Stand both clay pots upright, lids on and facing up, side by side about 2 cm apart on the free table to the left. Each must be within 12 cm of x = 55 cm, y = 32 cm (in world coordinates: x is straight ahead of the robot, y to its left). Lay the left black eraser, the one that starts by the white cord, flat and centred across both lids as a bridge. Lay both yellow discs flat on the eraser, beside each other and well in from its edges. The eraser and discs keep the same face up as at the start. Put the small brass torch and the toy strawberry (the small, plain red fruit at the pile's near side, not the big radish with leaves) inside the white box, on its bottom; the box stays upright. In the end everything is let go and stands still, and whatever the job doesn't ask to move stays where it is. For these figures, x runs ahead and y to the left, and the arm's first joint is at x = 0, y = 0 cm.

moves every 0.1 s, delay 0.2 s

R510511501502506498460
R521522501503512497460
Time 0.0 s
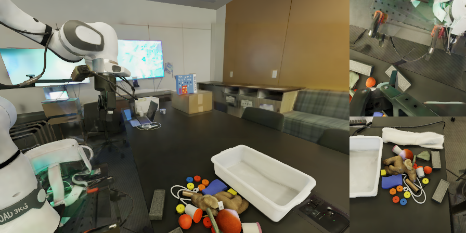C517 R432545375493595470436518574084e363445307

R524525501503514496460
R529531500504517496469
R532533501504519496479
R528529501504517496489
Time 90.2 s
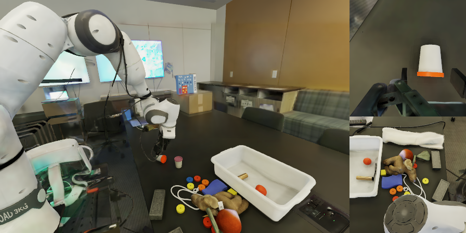C517 R472620443472594522557498582060e435473371

R503503503
hold
hold
R500498499
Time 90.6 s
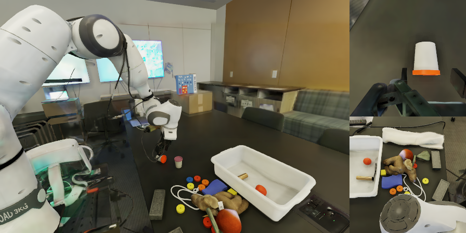C517 R474622445472593523559498580060e437475372

R500499498
R500499497
R500499497
R500499497
R500499497
R500499497
R500499497
R497510501
R495519504
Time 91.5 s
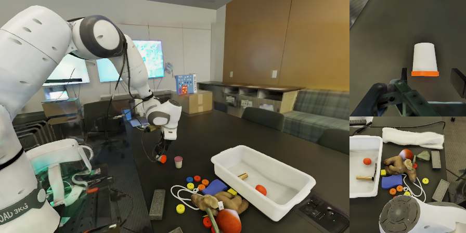C517 R474622445472593523559498581060e437475372

R493526506500499499500
R494530509
R496525511
R498521512
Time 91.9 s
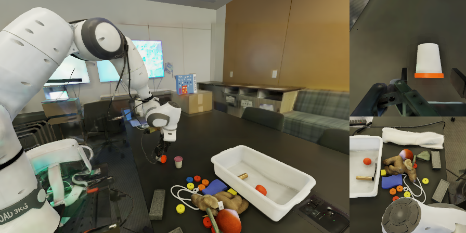C517 R472626444472593522559499581060e438477373

R500518511
R500516511
R499516510
R499515510
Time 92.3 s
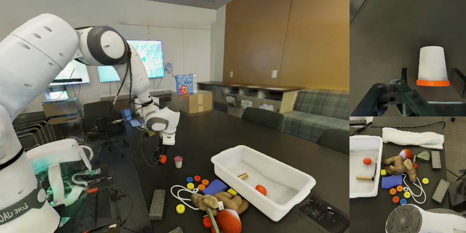C517 R471630445472593522559499581060e439481375

R499515510
R499515510
R499513509
R500510509
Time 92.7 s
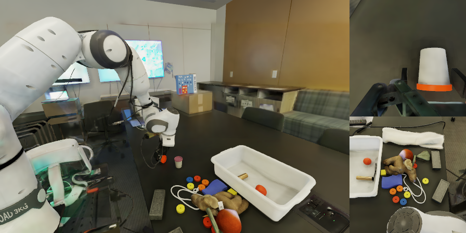C517 R471633446472593522559499581060e440483376

R501508508
R501506508
R501505507
R501505507
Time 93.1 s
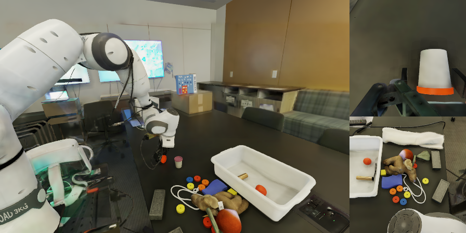C517 R470634447472593522559499581060e440484376

R500505506
R500504504
R500503503
hold
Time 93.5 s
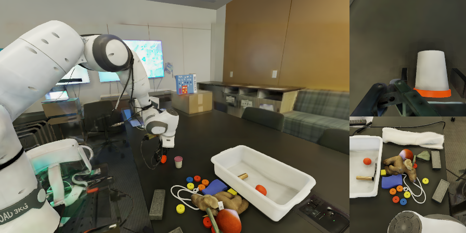C517 R471636448473594522558498581060e440485377

hold
hold
hold
R500499498
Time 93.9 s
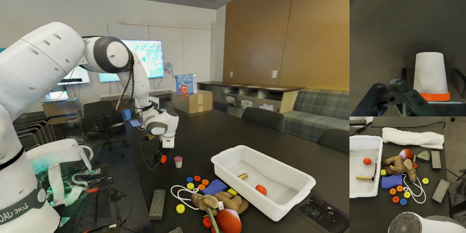C517 R471636449473593523558497581060e440486377

R500499498
R500499498
R500499498
R500499498
R500499498
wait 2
R499499499
R499499499499500500460
R499499499499500500460
R499499499499500500460
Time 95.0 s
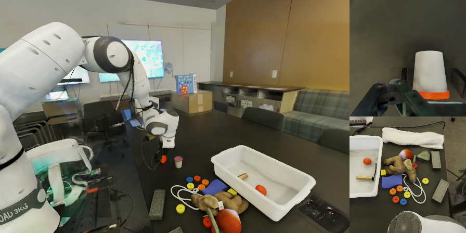C517 R471636449473593523559497581057e440486377

R498499499500500500460
R498499499500500501460
R498499499500500501460
R498499499500500501460
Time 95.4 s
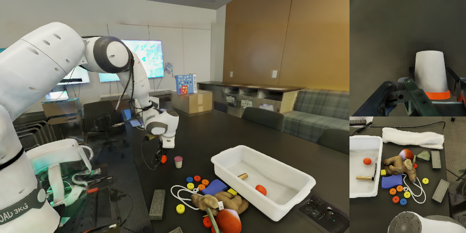C517 R471636448473594523558497581042e440486377

R498499499
R498499499
R498499499
R499499499
R498484496499500500490
R498469493
R500468493495500493490
R502472493490500487490
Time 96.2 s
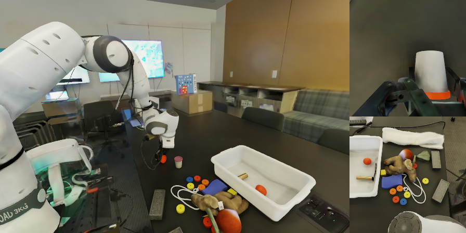C517 R470634448472593522558498581042e438484378

R502480493486501482490
R501487495484501479490
R503491497485501477490
R507493497485501476490
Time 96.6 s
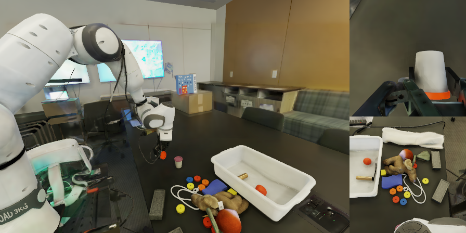C517 R471627445483598511558500582042e428478380

R510493497486501475490
R512492497486500475490
R513493498486500475490
R513495498486500476490
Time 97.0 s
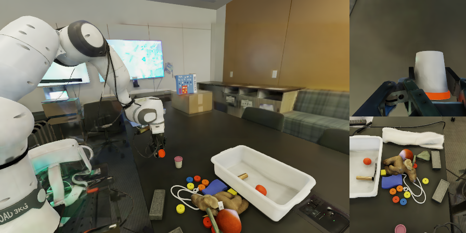C517 R471624443505600495558501581042e412477386

R514495499485500476490
R515495499485499476490
R516493502485499476490
R517493504485498475490
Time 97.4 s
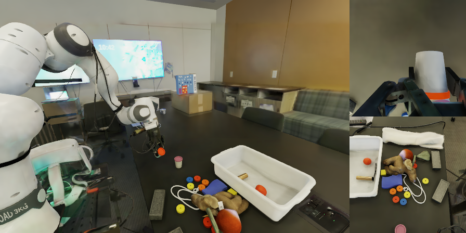C517 R472621440525595480560501580042e397479391

R517493506485498475490
R517493507484498474490
R517494508484497474490
R517495509484497474490
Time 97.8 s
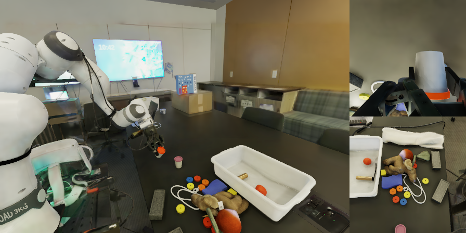C517 R474618437542584465561502579042e384487394

R517497510484496474490
R516499510484496474490
R519509508485496475490
R521519507486495476490
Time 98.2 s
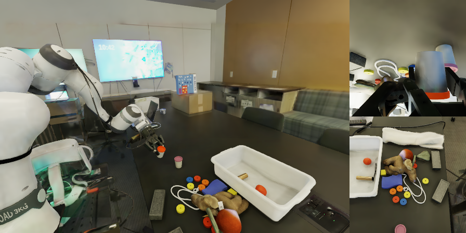C517 R476616434557567452562503578042e375498397

R520529508490495482490
R519532511494495488490
R515530513496495492490
R512525514498496495490
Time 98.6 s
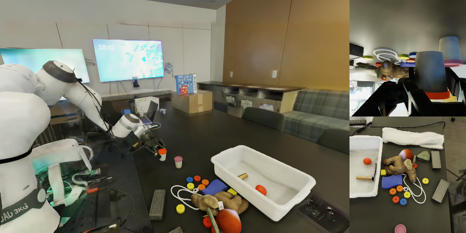C517 R479622432567551446562502578042e372511399

R510522514499497497490
R507520513500497498490
R505518512
R503518511e515511504
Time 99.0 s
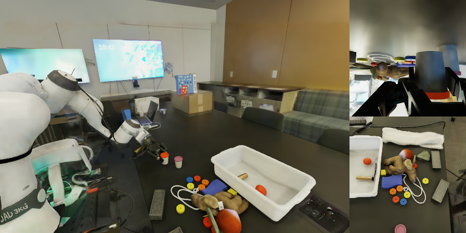C517 R482626432569548446561501579042e372518400

R502520511e516510504
R503521511
R503519511
R504517511
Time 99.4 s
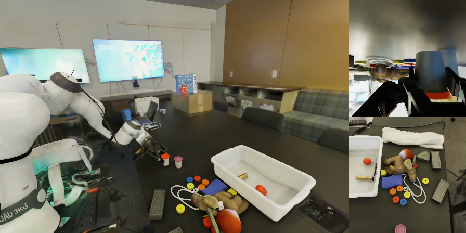C517 R482629433569548446561500579042e374520400

R503514511499497499490
R502513510499497499490
R502512510499497499490
R502511510499497499490
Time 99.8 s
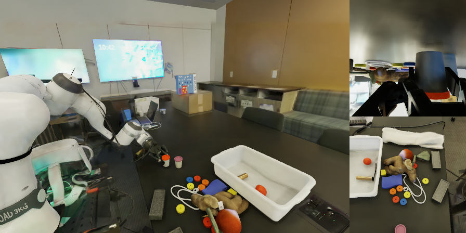C517 R482630433569548446561501579042e375521401

R502511510500497499490
R502511510
R502510508
R501507506
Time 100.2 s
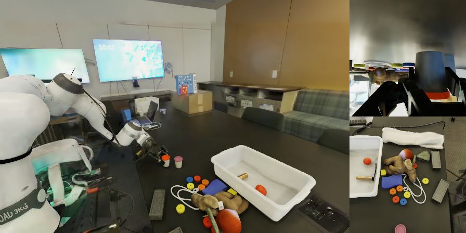C517 R482631434570548447560500580042e376522401

R501504504
R500502502
R499502501
R499502500
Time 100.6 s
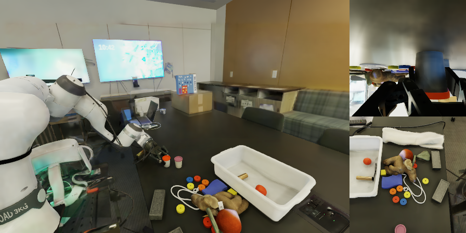C517 R483632435571547448559500581042e377523401

R498502499
R498502499
R498502499
R499502499
R499502499
R499502499
R499502499
R499502499500500501534
R499502499500500501534
R499502499500500501534
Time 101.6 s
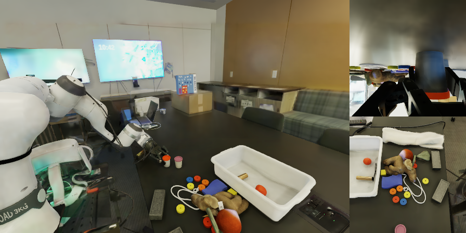C517 R483633435571547448559500581042e377523401

R500499500500500500526
R503496501500500500517
R504495502500500499507
R504495502
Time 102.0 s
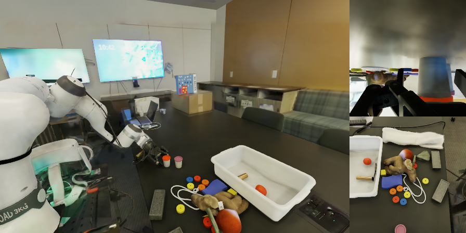C517 R482634435571548448559501581077e377523401

R503495502
R502496501
R500498501
hold
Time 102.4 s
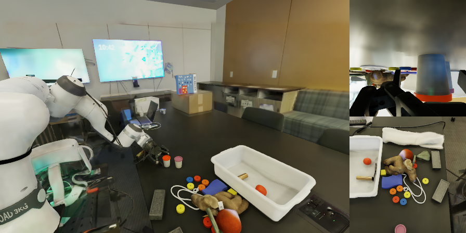C517 R483633435571547448559500581077e377523401

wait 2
R494484500
R490468499
R487457493502503502500
R484452483504505504500
R484461474509510508500
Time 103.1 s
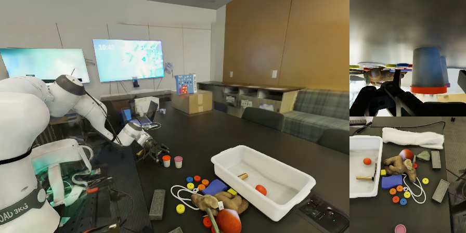C517 R483628437572547449559498581077e376519401

R486473469514514511500
R488485463517516513500
R489491458519517513500
R489495452519517513500
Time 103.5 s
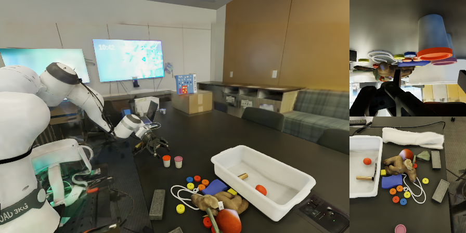C517 R481619432564556447567493574077e374507399

R488497447520517512500
R487498457515513510500
R486498456514513509500
R485498455514513509500
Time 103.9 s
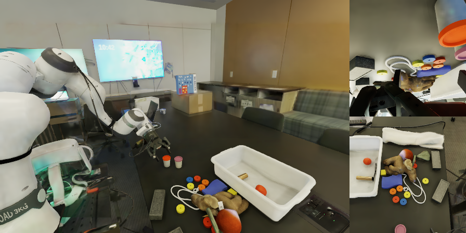C517 R482618420551570449578488561077e377495397

R485499455515512509500
R486499452517514510500
R486498451519516511500
R485498451520517512500
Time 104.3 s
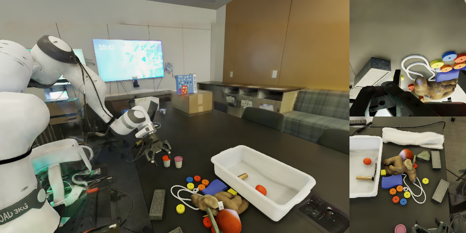C517 R481618408542578453585485551077e382485394

R484498452522517514500
R482498452521515514500e552444462
R482497453519513513500
R482496455518512512500
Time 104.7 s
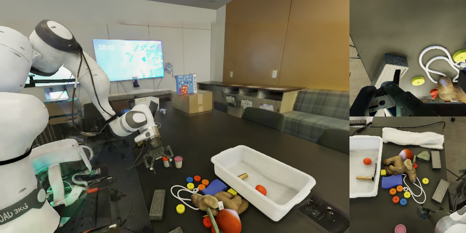C517 R481619392528588462593484533077e391475388

R482496457519512511500
R482497461519512511500
R484496471516510509500
R486494476517511509500
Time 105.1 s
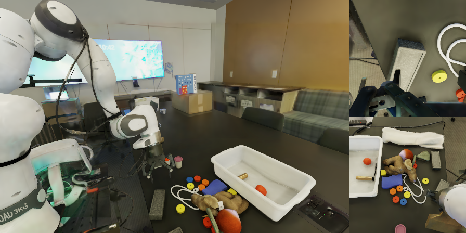C517 R479620380518594472597488520077e404466381

R488494482518511509500
R489494487515509507500
R492496488513508506500
R492498492511506505500
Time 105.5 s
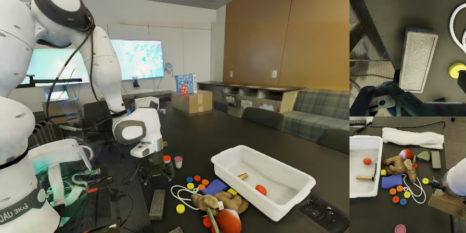C517 R477622370506599486600494505077e419460369

R491501494510505504500
R492503494508504503500
R493503493507504503500
R493501495505503502500
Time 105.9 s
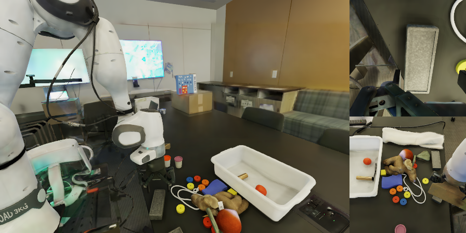C517 R477623368502600495600498498077e428458360

R494502496503502502500
R494504498
R494503499
R494502499
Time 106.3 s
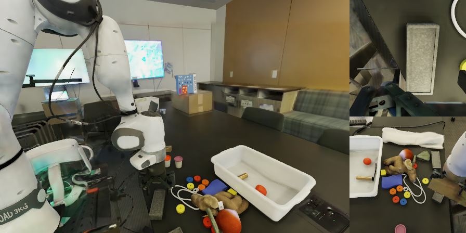C517 R476624367500600499600500494077e432458356

R495502498
R495502497
R496502497
R496502497
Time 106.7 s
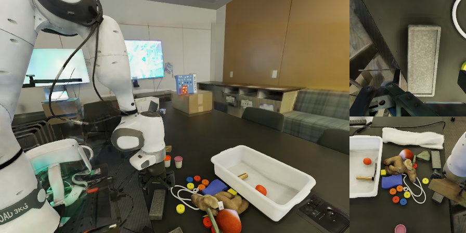C517 R476624368500600499600500494077e432458356

R496502497
R497501497
R498501498
hold
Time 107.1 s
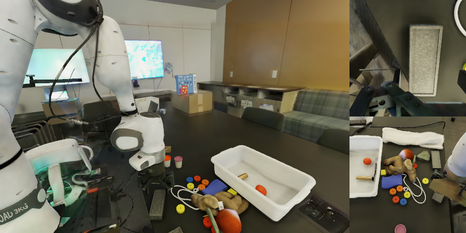C517 R475625367499600499600501494077e433458356

hold
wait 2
R501509501
R501517501
R501522500
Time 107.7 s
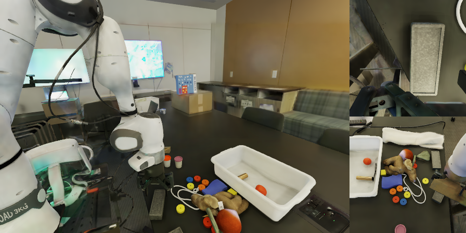C517 R475625367500600500600500495077e434459356

R502519500
R504518502
R505516503
R505515504
